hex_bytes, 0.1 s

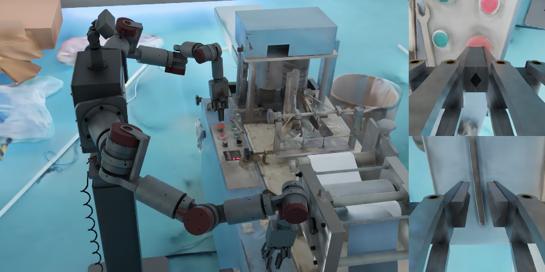R 224 1226 1045, -7 99 9, 100 7 7, 20. L 78 1196 1902, 8 100 1, -94 8 -33, 0. Camera 1267, 0 56 83, 100 0 0

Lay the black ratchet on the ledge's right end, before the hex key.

8F37BB7B77B983E98D6CF800800800800800800FFF
